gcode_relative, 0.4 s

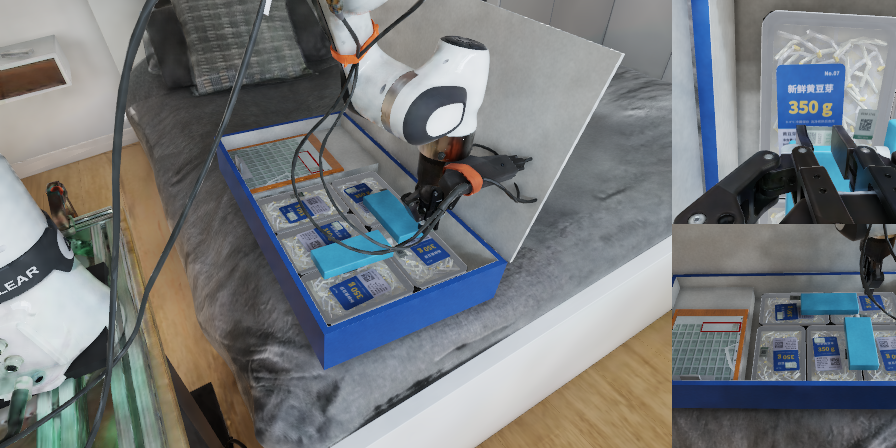R 583 82 111, -10 4 -99, -99 -7 10, 22. Camera 216 -453 682, 24 72 -65, 91 -40 -11

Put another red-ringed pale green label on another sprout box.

G91 G1 X-0.5 Y-8.5 Z-33.2 A0.0 B-0.1 C0.0 S12.2
